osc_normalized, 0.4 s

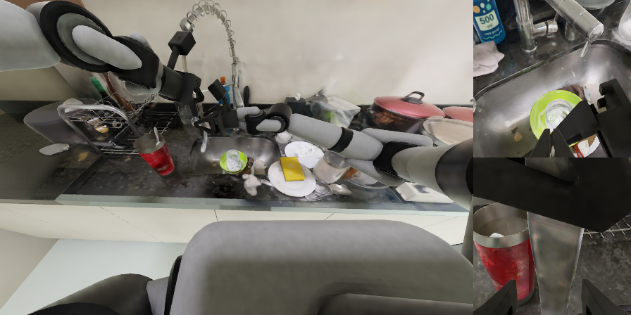R 452 177 228, 19 96 -19, 98 -20 0, 39. L 460 162 302, 70 -42 -58, -51 -86 0, 2. Base. Camera 64 58 461, 69 0 -72, -1 -100 0

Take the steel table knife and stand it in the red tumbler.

[0.014, -0.041, -0.018, -0.016, -0.001, -0.012, 0.10, 0.001, 0.003, 0.001, 0.002, -0.002, 0.003, 1.00, 0.000, 0.000, 0.002]
